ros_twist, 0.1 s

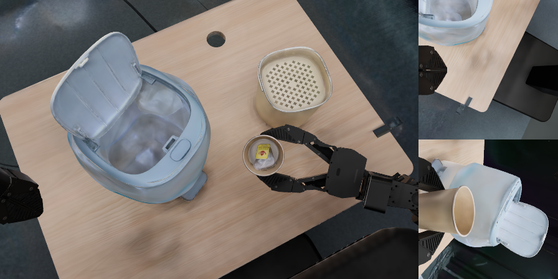R 291 -145 173, 69 68 -24, 71 -59 38, 59. L 331 203 340, -21 -11 -97, -45 89 0, 0. Camera 157 30 835, 29 -15 -95, -45 -89 0

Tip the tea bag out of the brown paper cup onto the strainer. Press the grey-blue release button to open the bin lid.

right_twist: {linear: {x: 0.179, y: -0.198, z: 0.038}, angular: {x: -0.86, y: -0.44, z: 0.02}}
right_gripper: {position: 0.056}
left_twist: {linear: {x: 0.000, y: 0.000, z: 0.000}, angular: {x: 0.00, y: 0.00, z: 0.00}}
left_gripper: {position: 0.000}
